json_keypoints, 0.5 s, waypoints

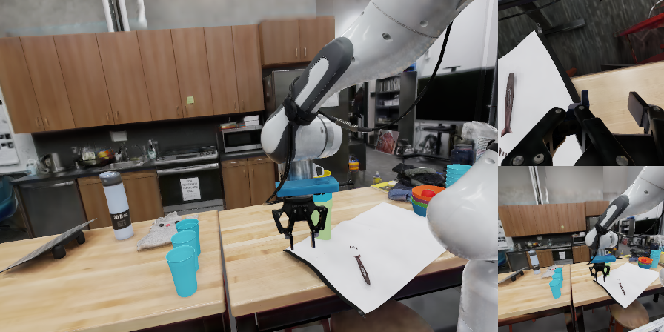R 311 193 117, -21 6 -98, 30 95 -1, 50. Camera -222 447 479, 94 -24 -24, -27 -96 -10
{"arm": {"points": [335.7, 185.7, 234.4, 300.4, 159.5, 117.4, 321.4, 226.1, 117.0]}}

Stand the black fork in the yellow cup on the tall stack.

{"arm": {"points": [283.2, 25.7, 182.7, 242.1, 5.5, 66.3, 269.6, 70.3, 66.6]}}
